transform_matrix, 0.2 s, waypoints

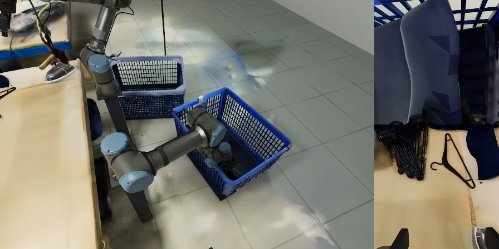R 375 -379 426, 49 0 -87, 2 -100 1, 88. L -687 294 -487, -23 6 -97, 96 20 -21, 37. Camera -88 878 911, -25 -60 -76, -93 37 2
right matrix: 0.871 0.021 0.490 0.375 0.023 -1.000 0.003 -0.379 0.490 0.008 -0.872 0.426; gripper: 0.088
left matrix: -0.179 0.957 -0.230 -0.687 0.979 0.197 0.058 0.294 0.101 -0.215 -0.971 -0.487; gripper: 0.037

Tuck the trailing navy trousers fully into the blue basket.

left matrix: -0.178 0.957 -0.228 -0.694 0.979 0.196 0.059 0.293 0.101 -0.213 -0.972 -0.474; gripper: 0.000
